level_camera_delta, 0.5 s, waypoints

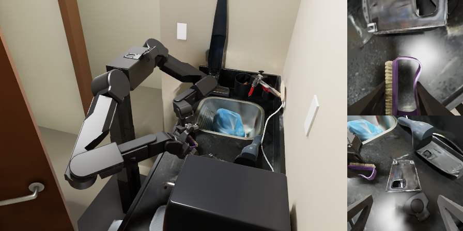R 74 759 842, 65 64 40, 53 0 -85, 99. L 86 857 1021, 21 93 -29, -89 6 -45, 45. Base. Camera 959, 0 56 83, 100 0 0

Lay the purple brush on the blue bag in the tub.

R500500500500500500501 L531504552500513503494 B500500500
